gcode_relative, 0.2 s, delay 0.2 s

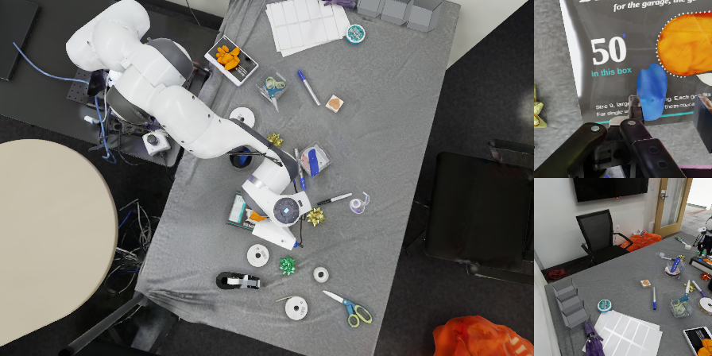R 626 -331 99, -3 1 -100, -99 12 3, 42. Camera 601 -371 1312, -4 12 -99, 96 30 0

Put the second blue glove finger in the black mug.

G91 G1 X-0.1 Y0.0 Z-3.9 A0.0 B-0.2 C0.0 S42.1
